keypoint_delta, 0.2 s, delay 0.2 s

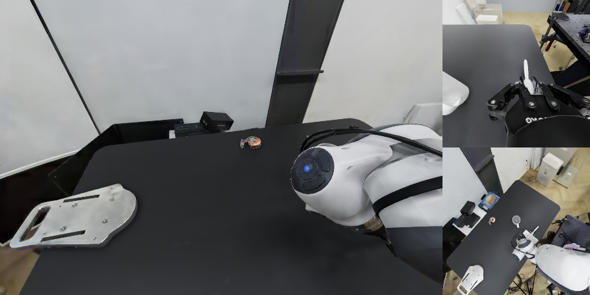R 386 404 199, 76 65 7, 13 -4 -99, 27. Camera 473, 0 63 78, 100 -1 0

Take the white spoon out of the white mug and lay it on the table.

R493542509524470475516473529
